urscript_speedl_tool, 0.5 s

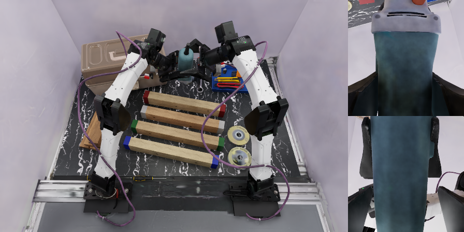R 30 615 605, -79 59 18, -1 29 -96, 91. L 40 684 629, 66 73 18, 1 -26 97, 58. Camera 947, -1 86 51, 100 2 0

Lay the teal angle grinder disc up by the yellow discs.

speedl(in_tool([-0.001, 0.000, 0.000, -0.01, 0.00, 0.00]), a=5) # right
rq_move(0) # right
speedl(in_tool([-0.002, -0.001, -0.001, 0.00, 0.00, 0.00]), a=5) # left
rq_move(204) # left
